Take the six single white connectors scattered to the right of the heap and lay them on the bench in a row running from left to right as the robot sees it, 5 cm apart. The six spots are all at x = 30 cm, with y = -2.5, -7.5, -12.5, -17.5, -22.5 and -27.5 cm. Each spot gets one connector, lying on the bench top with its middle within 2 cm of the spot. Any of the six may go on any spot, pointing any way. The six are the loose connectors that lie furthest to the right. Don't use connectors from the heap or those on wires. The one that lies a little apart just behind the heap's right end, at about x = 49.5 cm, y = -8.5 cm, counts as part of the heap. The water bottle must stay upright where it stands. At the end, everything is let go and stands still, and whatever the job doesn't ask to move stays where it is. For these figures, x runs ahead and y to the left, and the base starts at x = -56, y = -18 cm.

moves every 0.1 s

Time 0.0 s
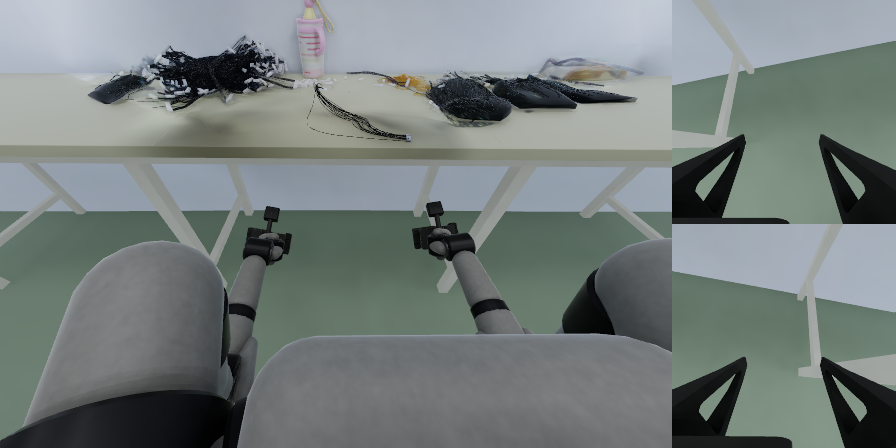C546 R580652388511565575598481503089e573602269 L444656385488567573598520497089e453602267

R500499490 L500499490
R501495482 L502498480
R502494471 L501497468
R503493465 L498499461
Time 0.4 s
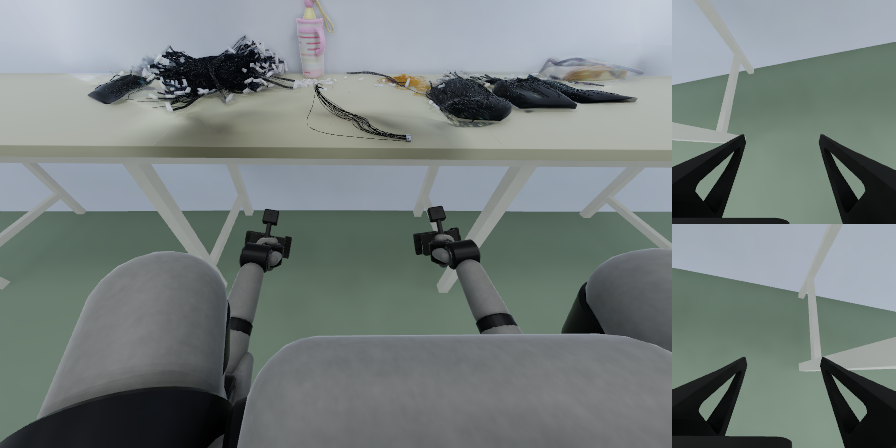C546 R579651380510565575598481504089e574604261 L445653377489566574598520497089e452604260

R505494470 L499500466
R505492472e497507471 L500496468e502507469
R504487471e495507470 L500488467e503506467
R503485470 L501486466
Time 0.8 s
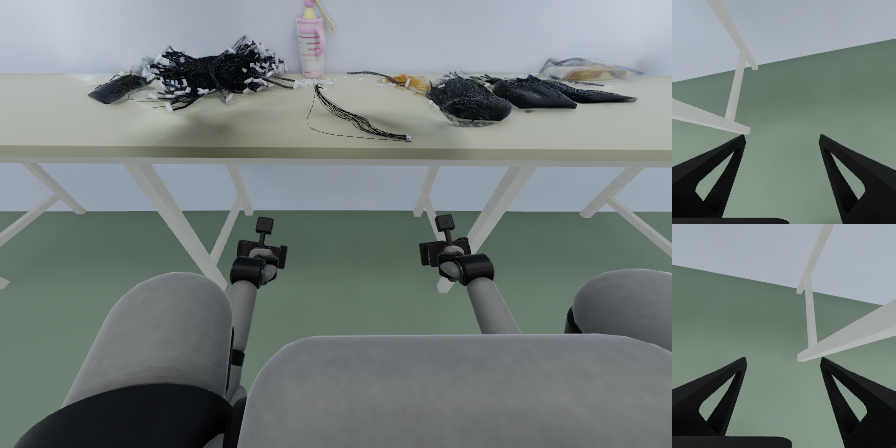C546 R580647367510565575598481503089e574607248 L444648365488566574598521498089e452606247

R502479467 L502478465
R503471464 L502467465
R500460472 L503455475
R498457478 L503452483
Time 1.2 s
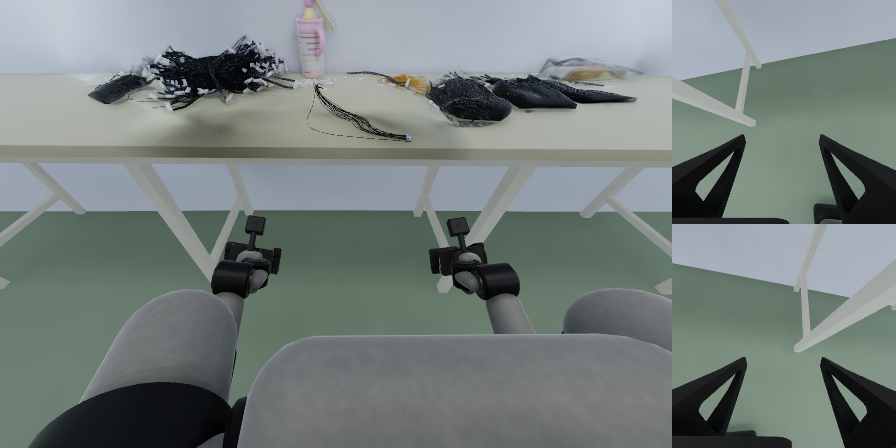C546 R581635354512566574598481502089e577606238 L443633353487567573598521498089e448605238

R498452486 L502449490
R498450494501499501500 L502450496499502499500
R503464497501499497500e537463504 L496464496499501503500e460460506
R502459504501498498500 L495461502499502502500
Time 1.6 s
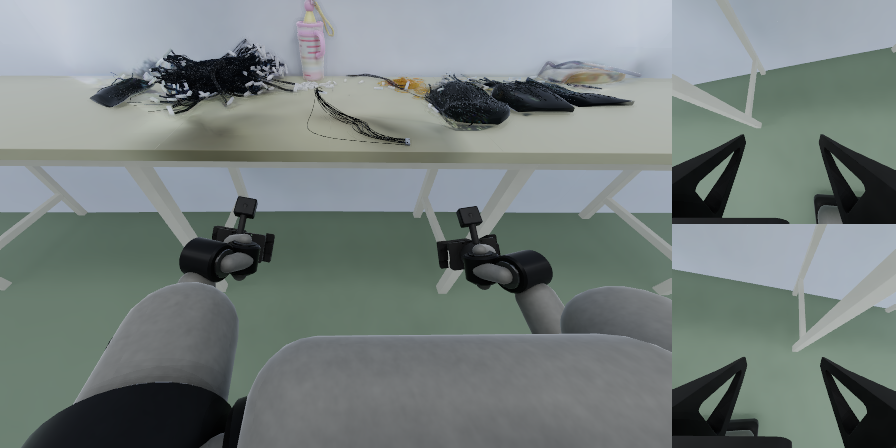C546 R583622351510566574598481504089e594597238 L446616351487567573598520498089e439595239

R497470499501500499500 L503475496500500500500
R499462503501499500500 L501465501499501499500
R500468500502500499500 L501471499500501500500
R500478498 L503482497501500501500
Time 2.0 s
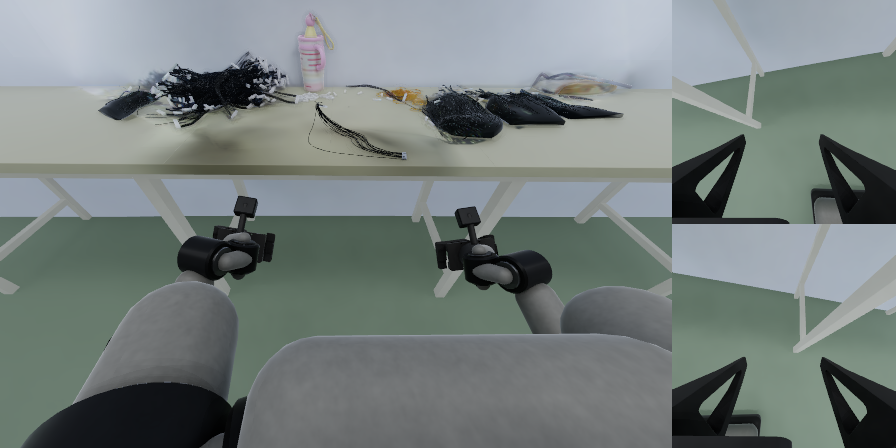C546 R583627349508566575598482505089e596601236 L447621349488567573598520498089e440600238

R499469502 L500472500500501500500
R498473499e495475499 L504477496499500500500
R500461505501500500500 L499463502500501500500
R498466500501501499500 L502471499501500500500
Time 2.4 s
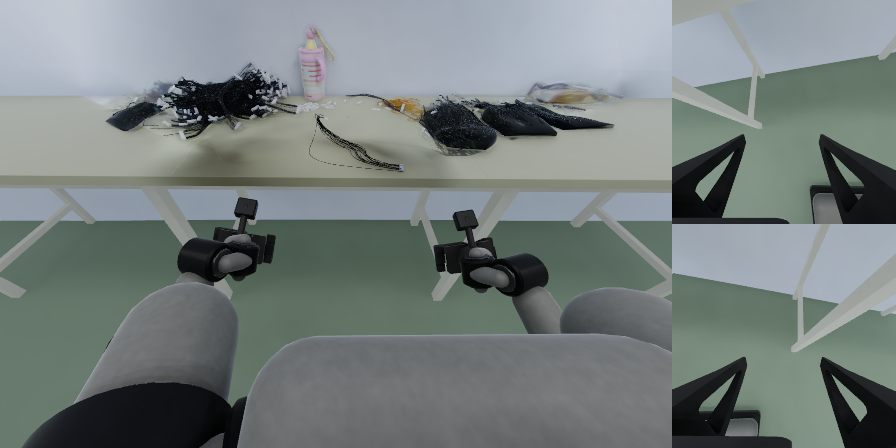C546 R579629349509567574598481505089e591602236 L444622349489568573598519497089e435600238

R498477500 L502483497
R497468503500499501500 L500472500499501500500
R498473500 L503476497499500500500
R499459504499498501500 L499462503500501500500
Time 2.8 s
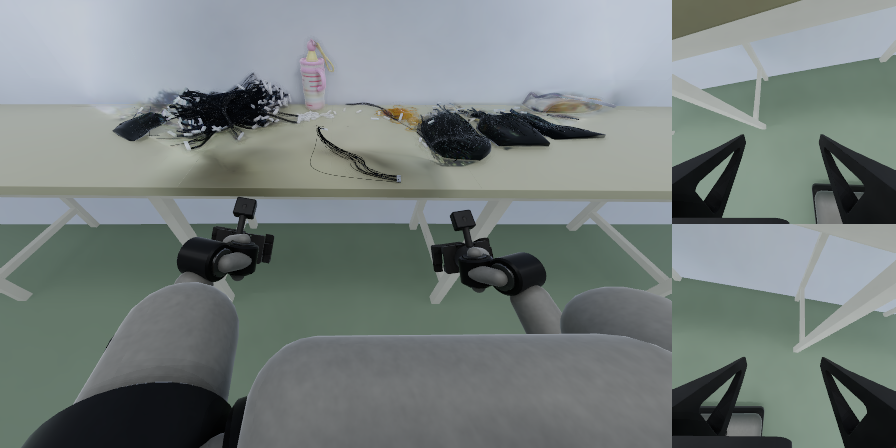C546 R577624347507568573598484506089e591597235 L443617349489568573598520497089e435595238

R500467501499500500500e498470503 L502470499501500500500
R498457503499499500500 L500463502500501499500
R498468502 L501470498501499501500
R495458504499498501500 L499463502499501500500
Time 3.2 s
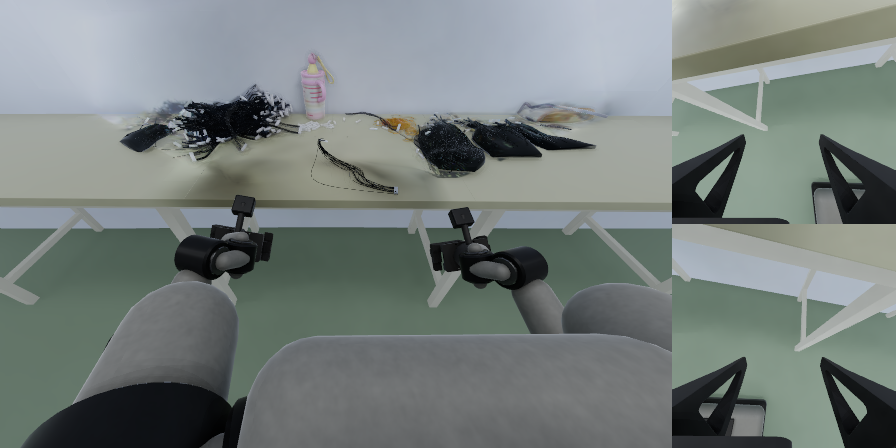C546 R578631352504571570598485509089e594604243 L445622354489568573598520497089e437602243

R499469502 L501471499500500500500
R500479504 L502482497501499501500
R496470502497498501500 L500472500500501500500
R499476500496499501500e488479504 L504476497500501500500
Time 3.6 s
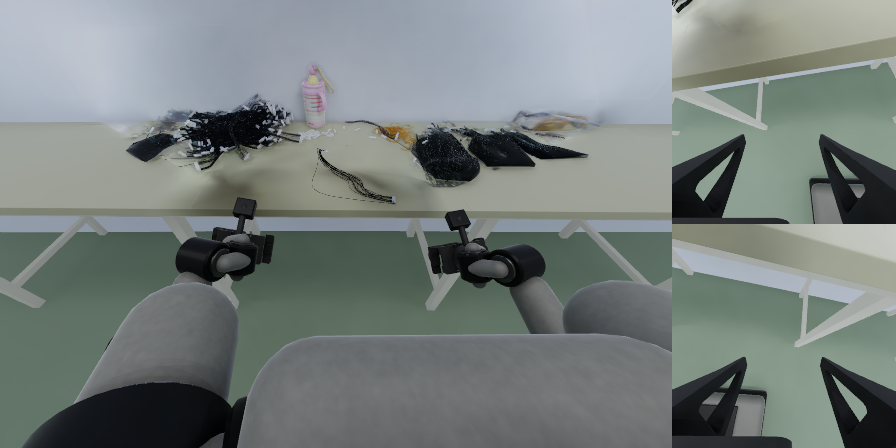C546 R575628347503574567598486512089e591599239 L443618349489568573598520497089e434597238

R496459506498498502500e485478510 L499461503500501500500
R497467504 L501470499501499500500
R492456506499497502500 L499462502500501500500
R495468503 L501470498501500501500
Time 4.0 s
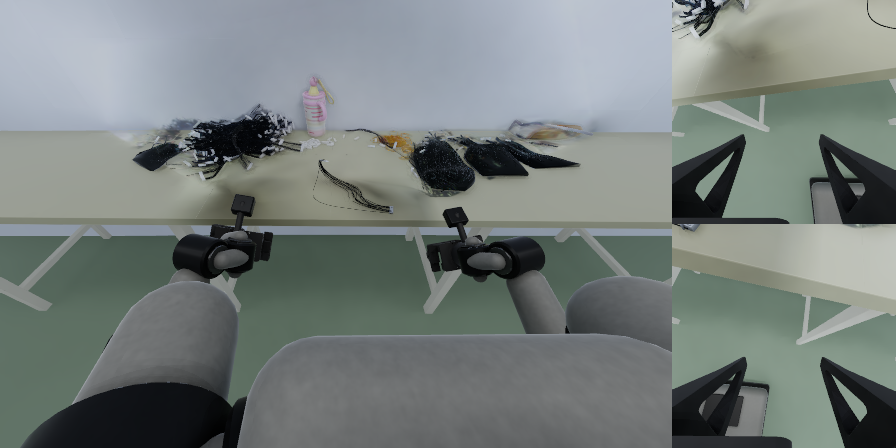C546 R576625346500577564598488514089e591600240 L445615348489567573598519497089e437595237

R493459505498497502500 L500463501499501500500
R494472502497498502500e493472506 L501470498501499501500
R492461505497498503500e491472514 L500462502500501499500
R495471503 L501470498501499501500
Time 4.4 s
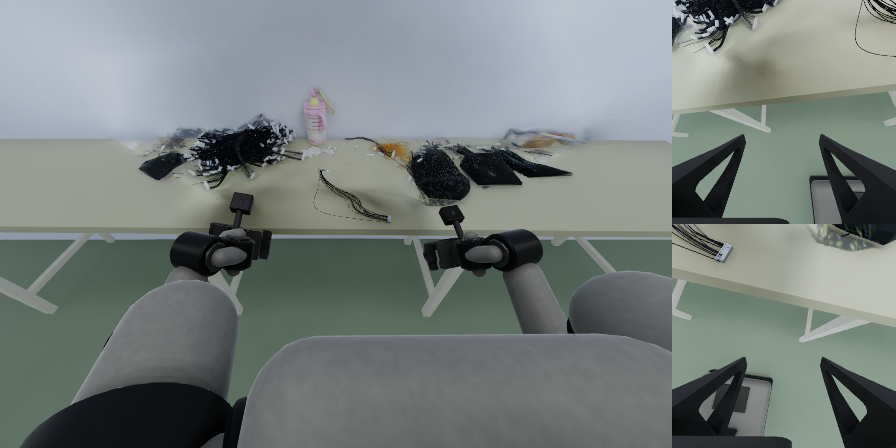C546 R571628348497580559598491517089e586603246 L442617351489568573598520497089e434597240

R491460506498497502500 L499463501499501500500
R495472503497498501500 L502471499500500500500
R497480505 L502482498
R493471502497498501500 L501471501500500500500
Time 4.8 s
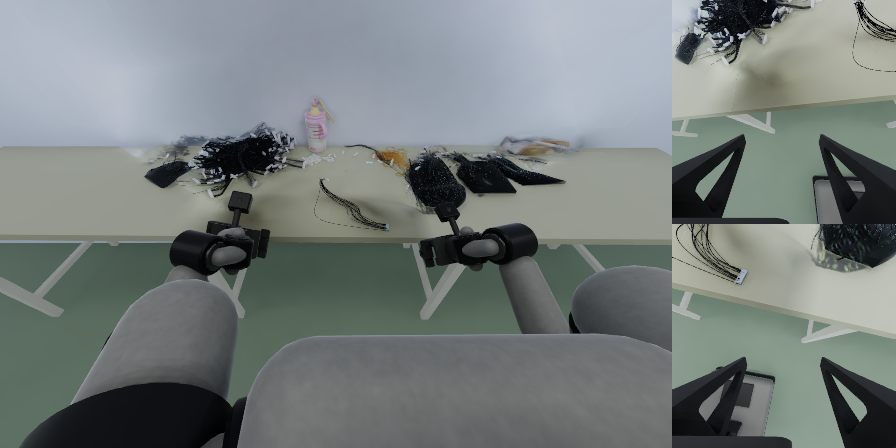C546 R567628347494583556598493521089e584601248 L439616349487568573598521498089e432596238

R493477500497498501500 L503477498500500499500
R490461506498498502500 L500462502501501499500e497466502
R494472503498499501500 L501471498501500500500
R490466505498498502500 L500469499
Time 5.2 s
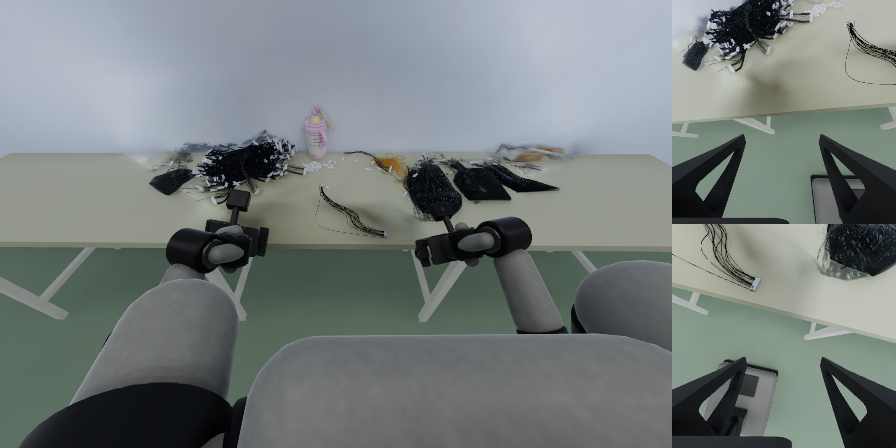C546 R562630348491585553597495523089e582603251 L437616349488567573598520498089e430598239

R495477502497499501500 L502479498
R492470504497498502500 L503474498
R492472504496497502500 L503475498
R492473504496497501500 L502477499
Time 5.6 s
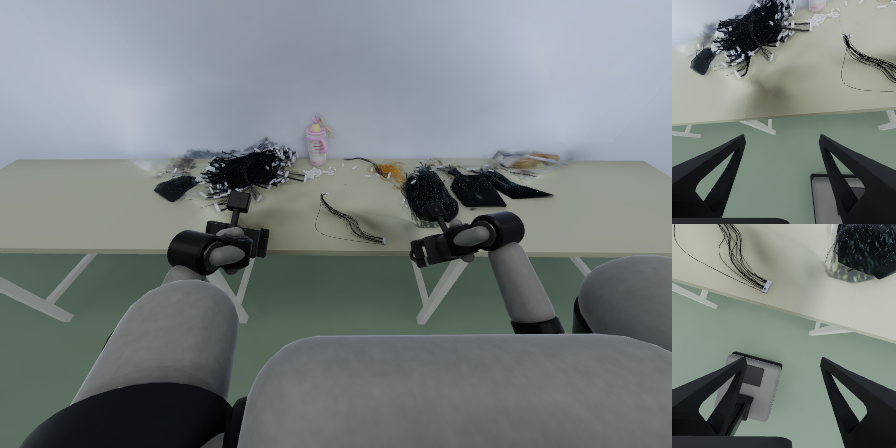C546 R563632350488588546597500526089e585603256 L441616353488567574598520497089e434598242

R498482503 L502486499
R500488502 L502494499e505491498
R502495502 L501500498e505499498
R502497501 L503502498
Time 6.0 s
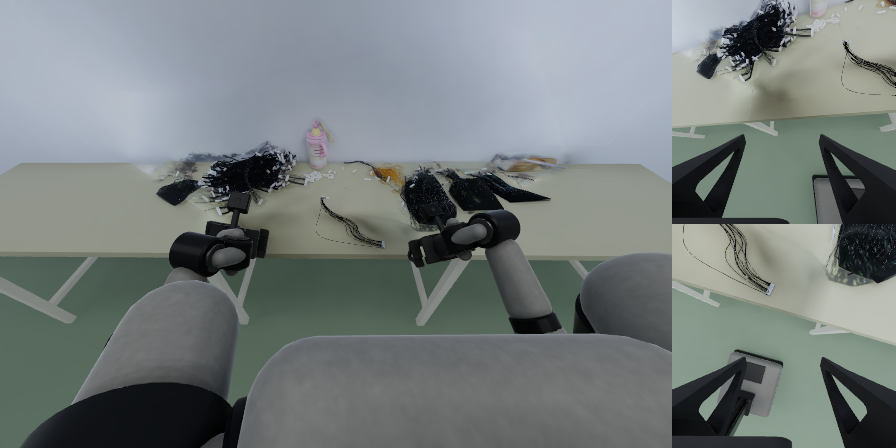C547 R562634349487589544596500527089e585603256 L440618351487566574598521498089e434599240

R502497501 L503502498
R501496502 L502502498
R501497502 L502501499
R501497502
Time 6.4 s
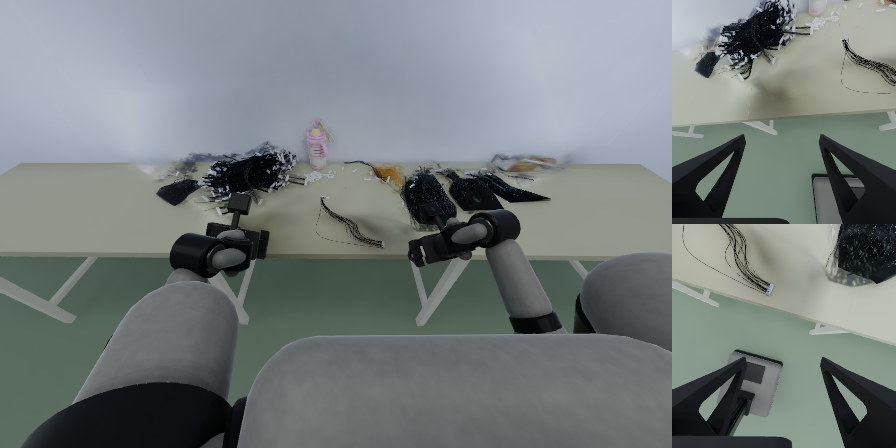C547 R562634349488589544596500527089e585603256 L441619351488566574598521497089e434600240

R501498501
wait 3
B505501500
B509503500
B514504500
B517506500
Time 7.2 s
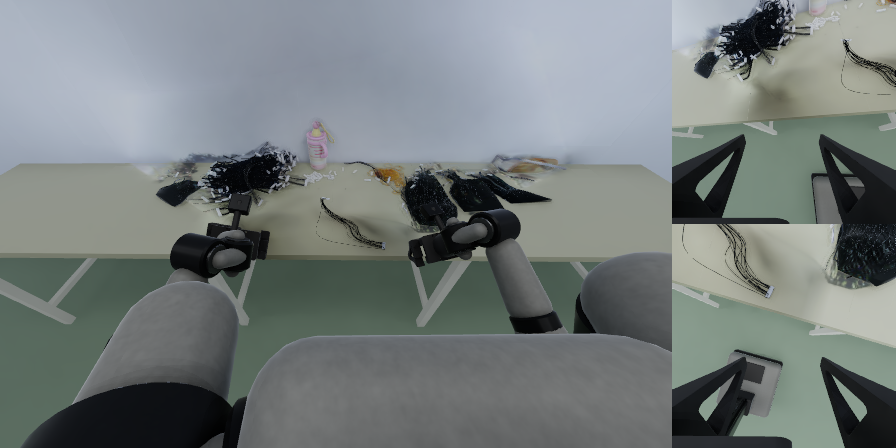C546 R562633351488589544596500527089e586603259 L441619352488567573598521498089e435599241

B518506500
B518507499
B518506499
B518506499
